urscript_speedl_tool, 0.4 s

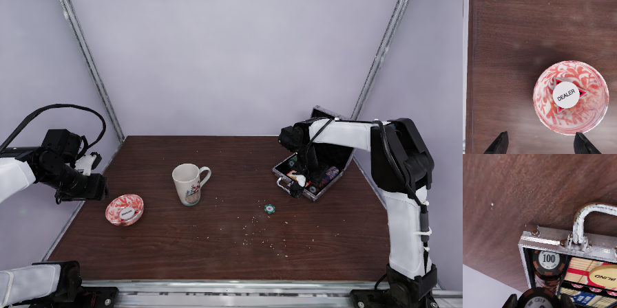R 295 568 539, 41 91 10, -64 21 73, 38. L -400 501 420, -1 91 41, 100 0 3, 57. Camera 652, 0 63 77, 100 0 0

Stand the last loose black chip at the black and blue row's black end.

speedl(in_tool([0.015, 0.025, 0.071, -0.05, -0.03, 0.02]), a=5) # right
rq_move(182) # right
speedl(in_tool([0.000, 0.000, 0.000, 0.00, 0.00, 0.00]), a=5) # left
rq_move(103) # left
